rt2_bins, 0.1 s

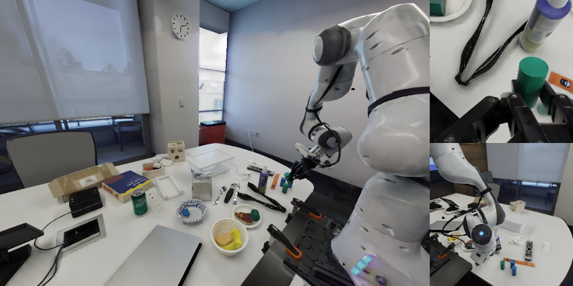R 314 -328 153, 46 32 -83, 65 -76 7, 29. Camera 85 490 611, 68 -65 -34, -68 -73 4

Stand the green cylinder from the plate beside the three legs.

0 125 119 124 136 120 126 255
